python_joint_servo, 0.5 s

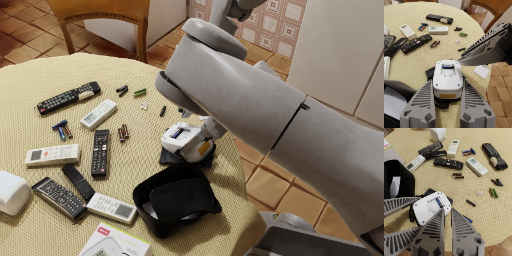R joints 24 -31 -115 -75 76 -41 28, 607 -49 86, 14 38 -91, 88 -46 -6, 20. L joints -32 8 133 -110 -163 -29 55, 527 -7 63, 50 5 -87, 10 -99 0, 93. Camera 90 507 865, 44 -50 -75, -75 -66 0
right.servo_j([0.416, -0.539, -2.005, -1.300, 1.322, -0.717, 0.495])
right.gripper.move(0.020)
left.servo_j([-0.566, 0.143, 2.326, -1.919, -2.842, -0.507, 0.961])
left.gripper.move(0.093)

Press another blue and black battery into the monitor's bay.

right.servo_j([0.327, -0.684, -1.799, -1.423, 1.695, -0.944, -0.064])
right.gripper.move(0.021)
left.gripper.move(0.053)
